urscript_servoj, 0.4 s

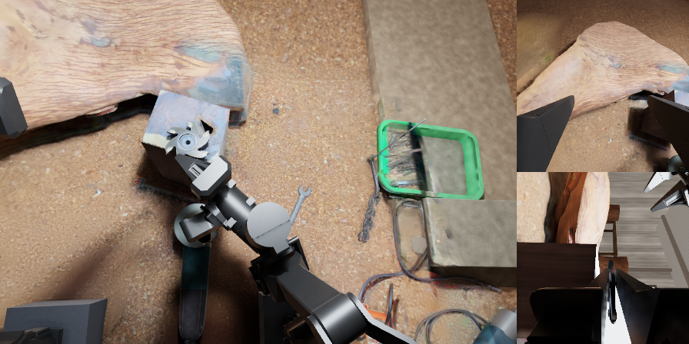R joints 26 88 12 75 -21 -91, 297 -18 245, 69 73 -3, 2 2 100, 6. L joints 0 71 74 -45 0 0, 353 230 369, 74 -1 -67, 0 -100 1, 86. Camera 136 -82 750, 27 -11 -96, -3 -99 11
servoj([0.4518, 1.5431, 0.2166, 1.3010, -0.3580, -1.5805]) # right
rq_move(239) # right
servoj([0.0063, 1.2365, 1.2833, -0.7864, 0.0086, -0.0058]) # left
rq_move(0) # left

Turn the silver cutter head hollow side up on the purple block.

servoj([0.4504, 1.6763, 0.2002, 1.4634, -0.3629, -1.5831]) # right
rq_move(255) # right
